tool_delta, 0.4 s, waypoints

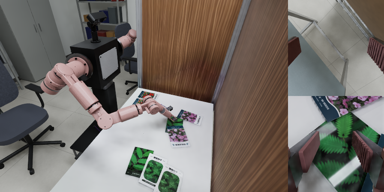R 213 740 805, 58 73 35, 52 0 -86, 45. L 225 450 1386, 28 95 -13, -87 19 -46, 81. Camera 775, 0 56 83, 100 0 0

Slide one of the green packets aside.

R494498519500500500499 L500500500500500500500
